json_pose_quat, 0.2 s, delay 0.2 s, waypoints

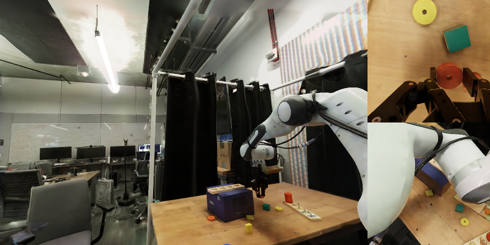R 611 -274 64, 1 0 -100, -4 100 0, 36. Camera -67 520 395, 90 -41 14, -41 -91 -4
{"arm": {"position": [0.611, -0.274, 0.064], "rotation": [0.004, -0.020, 1.000, 0.000], "gripper": 0.036}}

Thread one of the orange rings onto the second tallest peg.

{"arm": {"position": [0.553, -0.283, 0.156], "rotation": [-0.001, -0.032, 0.999, 0.002], "gripper": 0.000}}
